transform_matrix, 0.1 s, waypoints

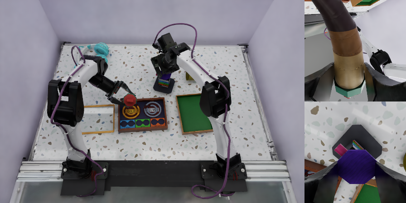R 462 -51 100, 38 21 -90, 45 -89 -1, 62. L 267 111 174, -30 -79 -54, 76 -54 36, 49. Camera -170 24 964, 48 -1 -88, 0 -100 1
right matrix: 0.806 0.452 0.382 0.462 0.401 -0.892 0.208 -0.051 0.435 -0.015 -0.900 0.100; gripper: 0.062
left matrix: 0.572 0.763 -0.301 0.267 0.300 -0.536 -0.789 0.111 -0.764 0.361 -0.535 0.174; gripper: 0.049

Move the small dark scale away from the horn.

right matrix: 0.787 0.450 0.421 0.467 0.386 -0.893 0.232 -0.048 0.481 -0.020 -0.877 0.124; gripper: 0.020
left matrix: 0.574 0.761 -0.302 0.267 0.293 -0.536 -0.792 0.111 -0.764 0.366 -0.531 0.174; gripper: 0.007
